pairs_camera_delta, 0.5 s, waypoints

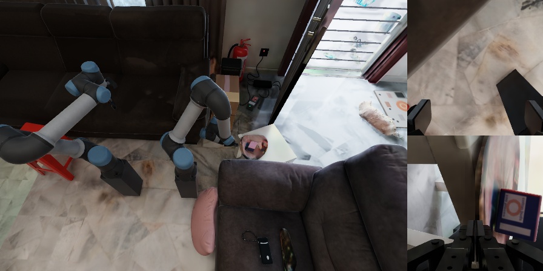R 254 73 1513, 90 32 29, 41 -43 -81, 1. L -601 -202 1252, 0 55 83, 71 59 -39, 85. Camera 1698, 0 -53 -85

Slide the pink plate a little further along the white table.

R: position x=+17 y=+1 z=-1 rotation rx=-0.1 ry=+0.1 rz=-0.1 grip=-1 | L: position x=+0 y=+0 z=+0 grip=+1
